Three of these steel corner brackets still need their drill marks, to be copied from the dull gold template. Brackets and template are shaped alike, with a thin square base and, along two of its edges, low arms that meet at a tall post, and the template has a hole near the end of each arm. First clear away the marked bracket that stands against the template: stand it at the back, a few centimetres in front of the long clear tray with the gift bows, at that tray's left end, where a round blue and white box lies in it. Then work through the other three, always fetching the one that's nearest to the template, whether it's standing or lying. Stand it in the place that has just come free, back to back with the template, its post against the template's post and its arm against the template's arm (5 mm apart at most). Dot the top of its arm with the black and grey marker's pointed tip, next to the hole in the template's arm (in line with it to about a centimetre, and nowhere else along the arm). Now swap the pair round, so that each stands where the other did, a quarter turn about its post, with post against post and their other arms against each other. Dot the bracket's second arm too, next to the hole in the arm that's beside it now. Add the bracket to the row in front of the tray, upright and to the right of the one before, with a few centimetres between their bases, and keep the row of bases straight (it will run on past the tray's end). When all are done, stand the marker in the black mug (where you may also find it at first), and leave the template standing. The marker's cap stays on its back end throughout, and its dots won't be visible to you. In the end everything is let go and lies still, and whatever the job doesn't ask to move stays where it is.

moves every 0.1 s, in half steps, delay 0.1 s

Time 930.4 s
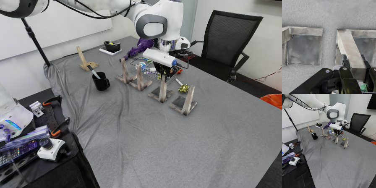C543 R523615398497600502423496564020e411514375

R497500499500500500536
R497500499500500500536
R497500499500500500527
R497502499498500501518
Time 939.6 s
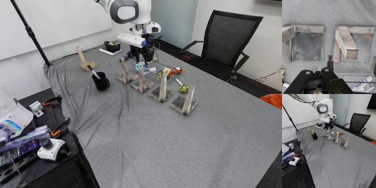C543 R494601421496600501423497563068e391492378

R447320461498502501521
R444336459498502501511
R444356459
R452398465
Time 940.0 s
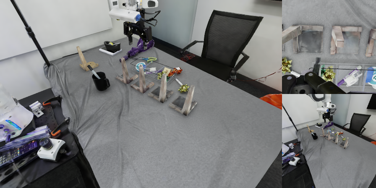C543 R489575418497600502422496563088e383484373

R461432472
R471466478
R478488483
R485496486
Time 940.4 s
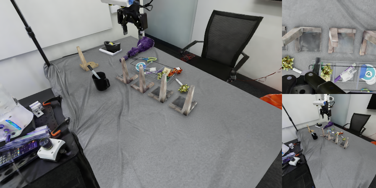C543 R486567416497600502422496563088e378480370

R488498486
R489494488
R490494490
R490492490
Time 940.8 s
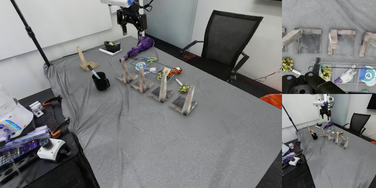C543 R485567415496600501422496563088e377480370

R492494493
R494494497
R497498499
hold
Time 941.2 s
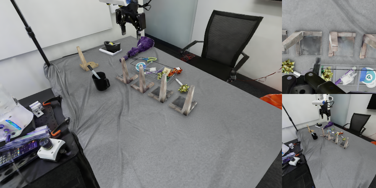C543 R484566414496600500423497564088e376480369

hold
hold
hold
hold
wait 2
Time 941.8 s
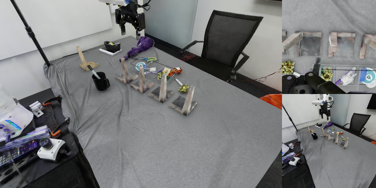C543 R484566414496600500423497564088e376479369

hold
hold
hold
hold
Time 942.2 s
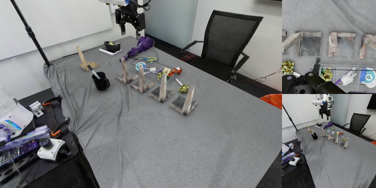C543 R484566414496600500423497564088e376479369

hold
hold
hold
hold
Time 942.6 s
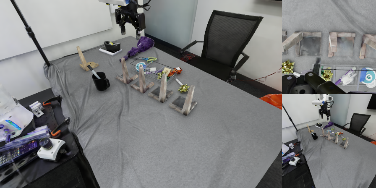C543 R484566414496600500423497564088e376479369

hold
hold
hold
hold
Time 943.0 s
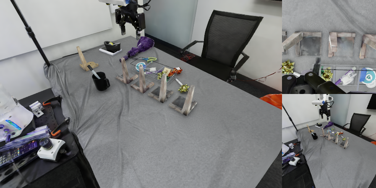C543 R484566414496600500423497564088e376479369

done
